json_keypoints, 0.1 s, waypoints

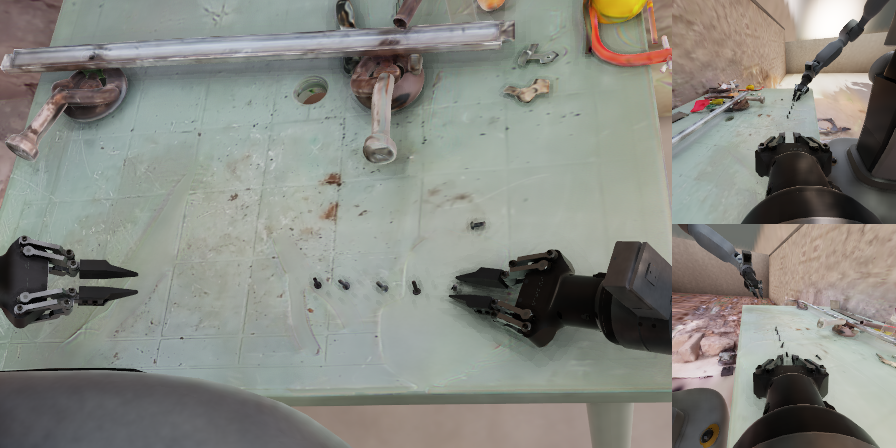R 407 -84 9, 34 85 -41, 94 -34 9, 19. L 392 254 92, 18 -85 -49, -98 -17 -6, 19. Camera -18 -192 852, 51 24 -83, 7 -97 -24
{"right": {"points": [366.1, -185.2, 58.2, 389.2, -77.1, 7.6, 425.5, -90.2, 11.0]}, "left": {"points": [369.9, 356.4, 151.2, 372.4, 250.8, 90.9, 410.9, 257.5, 93.5]}}

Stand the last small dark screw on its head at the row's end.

{"right": {"points": [367.1, -189.8, 69.5, 389.0, -82.0, 17.7, 426.3, -95.3, 20.9]}, "left": {"points": [369.6, 356.1, 150.1, 371.7, 250.4, 90.0, 410.9, 257.2, 92.7]}}
